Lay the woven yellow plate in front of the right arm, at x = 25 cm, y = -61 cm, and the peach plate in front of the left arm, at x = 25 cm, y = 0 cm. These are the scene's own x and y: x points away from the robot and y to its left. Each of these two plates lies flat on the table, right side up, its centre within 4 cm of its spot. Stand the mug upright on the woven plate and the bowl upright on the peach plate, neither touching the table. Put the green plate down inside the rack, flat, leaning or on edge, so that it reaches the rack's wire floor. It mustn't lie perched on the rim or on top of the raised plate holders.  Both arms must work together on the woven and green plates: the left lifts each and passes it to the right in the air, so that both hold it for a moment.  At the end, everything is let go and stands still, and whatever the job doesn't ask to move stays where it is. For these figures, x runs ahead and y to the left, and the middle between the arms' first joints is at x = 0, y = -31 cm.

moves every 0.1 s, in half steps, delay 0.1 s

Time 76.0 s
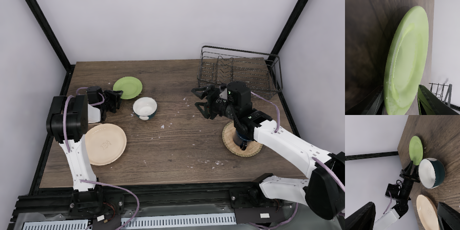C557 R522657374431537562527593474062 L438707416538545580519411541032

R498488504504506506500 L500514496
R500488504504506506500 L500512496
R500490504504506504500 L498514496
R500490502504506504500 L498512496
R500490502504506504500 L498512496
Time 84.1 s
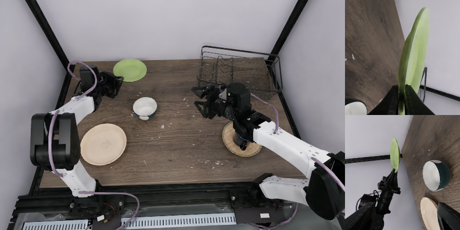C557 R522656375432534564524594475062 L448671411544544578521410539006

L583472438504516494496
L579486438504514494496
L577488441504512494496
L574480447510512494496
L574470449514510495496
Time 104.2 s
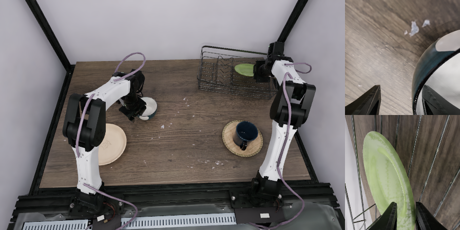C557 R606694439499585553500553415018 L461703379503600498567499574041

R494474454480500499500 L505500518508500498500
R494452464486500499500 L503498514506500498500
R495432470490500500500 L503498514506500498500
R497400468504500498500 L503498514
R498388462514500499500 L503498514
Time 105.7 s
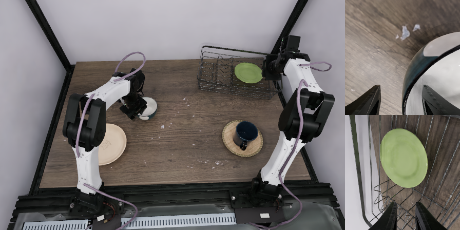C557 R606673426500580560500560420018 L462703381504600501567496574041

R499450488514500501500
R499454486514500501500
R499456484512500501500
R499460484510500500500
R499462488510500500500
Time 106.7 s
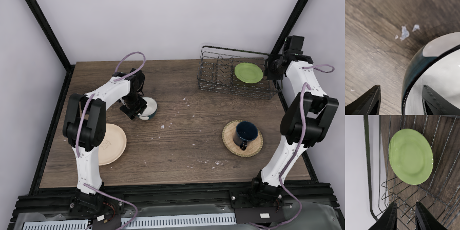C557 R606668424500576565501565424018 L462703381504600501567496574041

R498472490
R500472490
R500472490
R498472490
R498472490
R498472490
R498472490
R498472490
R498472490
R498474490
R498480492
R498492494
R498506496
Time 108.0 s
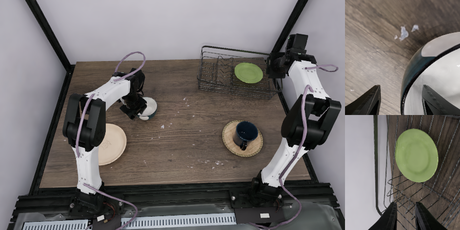C557 R606664424499573568501568427018 L462703381504600502567496574041

R498514498
R498514498
R498512500
R500512500
R500512500
R500512500
R500512500 L500500500500500500460
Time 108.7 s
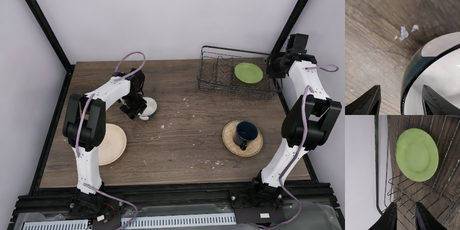C557 R606663423499573568501568427018 L462703381504600502567496574041

R500512500 L500500500500500500460
R498510500 L500500500500500500478
R500510500 L500500498500500498494
R500510500 L502500498498500498494
R500510500 L502500498498500498494
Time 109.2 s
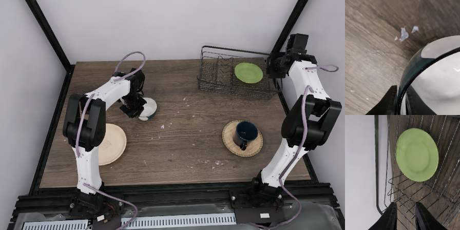C557 R606663423499573568501568427018 L461703381504600502567496574007

R500510500
R500510500
R500510500 L502488498
R500510500 L500476498
R500510500 L500440500
R500510500 L500406500
R500508500 L479386477
R500508500 L454384448
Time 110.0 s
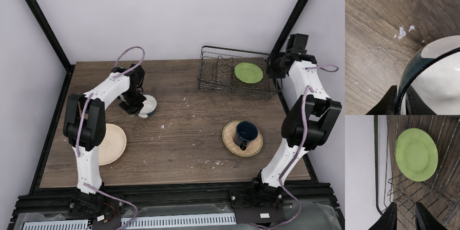C557 R606664423499574568501568426018 L462697383504600502567496574007

R500508500 L432416417
R500508502 L424434404
R500508502 L430458405
R500508502 L453476430502506498494
R500508502 L457484438504508498494
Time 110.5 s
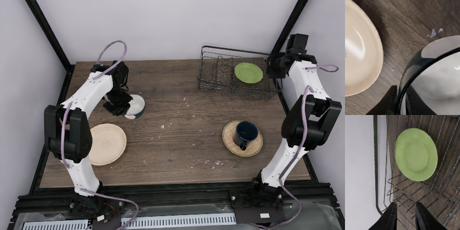C557 R606664423499574568501568426018 L449686371503600500564498576007

R500508502 L455486440506508498494
R500508502 L443486431506506496494
R500506500 L452480446510506496494
R500506500 L454478450512506497494
L456484446510508496494
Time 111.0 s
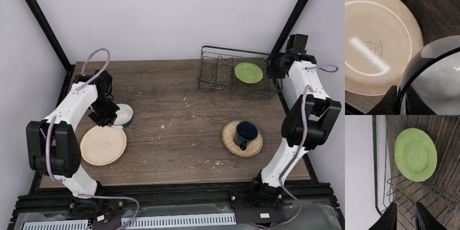C557 R606664423499574567500567426018 L439686360503600497564500577007

L449492436506508496494
L458492448506506496494
L458492446506508496494
L459496440506510496494
L449500428504508496494
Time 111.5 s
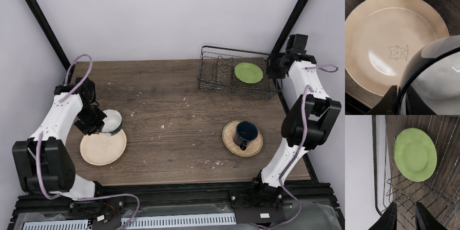C557 R606664423499574567500567426018 L427685350503600500564498577008

L461498440504508496494
L476520453504510496494
L488544465502512496494
L491558468502512494494
L495554486506508496494
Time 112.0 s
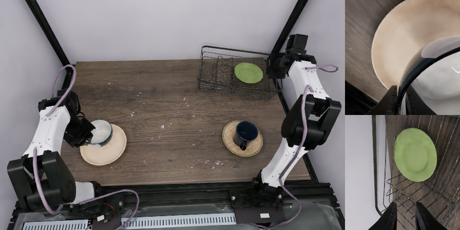C557 R606664423499574567500567426018 L419689339503600498564500577008

L500540504512508497494
L505532514514508499494
L507522514514506499494
L507520512512504497494
L508518510510504496494
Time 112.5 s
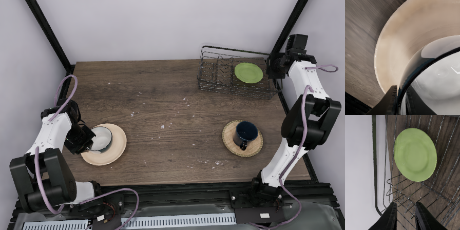C557 R606664423499574567500567426018 L418697337503600498566499575008

L510520508508504496494
L510516506506502496494
L510518504506502496494
L510520502506502494494
L510522502504502494494
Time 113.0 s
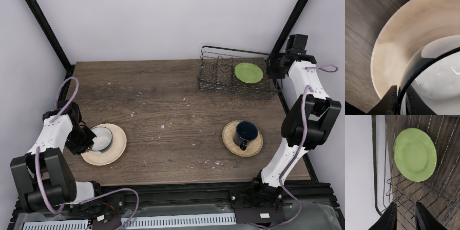C557 R606664423499574567500567426018 L417699338503600500566498575008

L512516503504502494494
L510510504504502494494
L510508504504502494494
L512508501504502494494
L512508501504502494494
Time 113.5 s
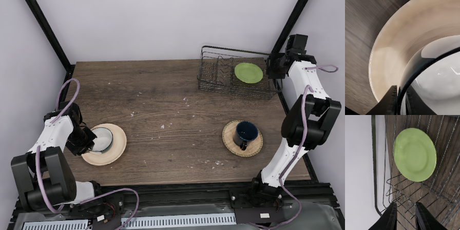C557 R606664423499574567500567426018 L417701338503600500566498575008

L512506501504502494494
L512506501504502494494
L512506501504502494494
L512506501504502494494
L512506501504502494494
L512504501504502494494
L512504501504502494494
L510504500502502496494
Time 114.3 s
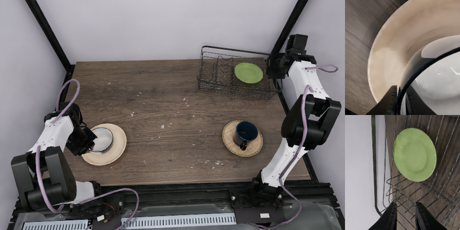C557 R606664423499574567500567426018 L417701338503600500566498575008

L508502502
L508502502
L508502502
L508502502
L508502500
L508502502
L508502500
L506500500
L506500500
L506500500
L508500500
L508500500
L506500500
L504500500
L504500500502502498528
L504500500502502498528
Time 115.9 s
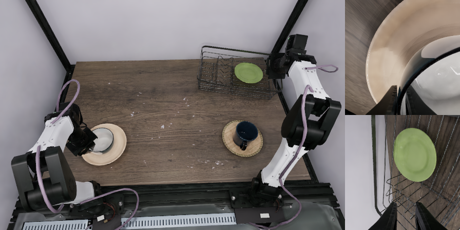C557 R606664423499574567500567426018 L418701338504600501566497575008

L504500500502502498523
hold
L502500496
L502500496
L500490494
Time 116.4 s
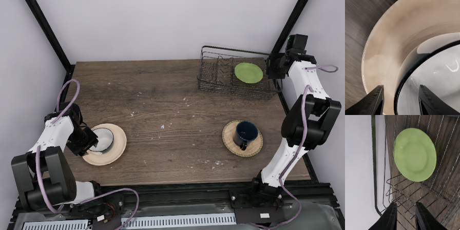C557 R606664423499574567500567426018 L419701339505600502566495575034

L500478494
L500448494
L500418494
L500402494
L503404486
L507432474490502498500
L507454468488502497500
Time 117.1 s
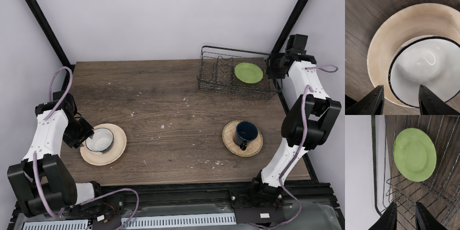C557 R606664423499574567500567426018 L418687342504600507566492574034

L507476468488502497500
L505486474490502500500
L503488482494500500500
L501490486
L501490488
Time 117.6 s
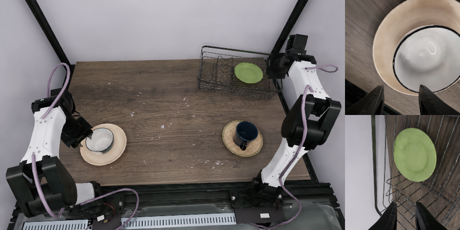C557 R606665423499574567500567426018 L419684340505600503566494575034

L500490490
L500490490
L500490490
L500490490
L500490490
L500490492
L498494494
L498498496
hold
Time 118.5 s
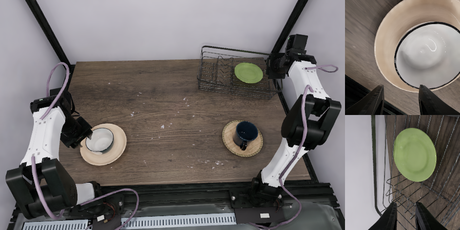C557 R606665423499574567500567426018 L419682339506600503566494575034

hold
hold
hold
hold
hold
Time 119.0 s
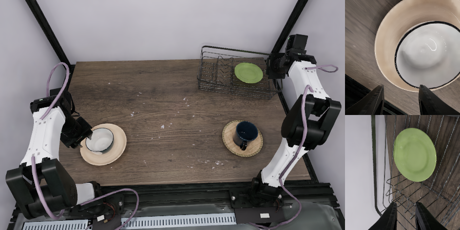C557 R606665423499574567500567426018 L419682339506600502566494575034

hold
hold
hold
hold
hold
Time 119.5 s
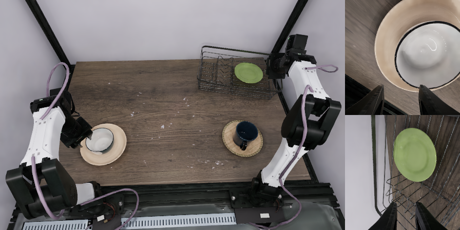C557 R606665423499574567500567426018 L419682339506600502566495575034

hold
hold
hold
hold
hold
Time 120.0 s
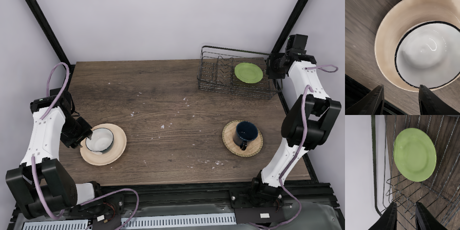C557 R606665423499574567500567426018 L419682339506600502567495574034

done
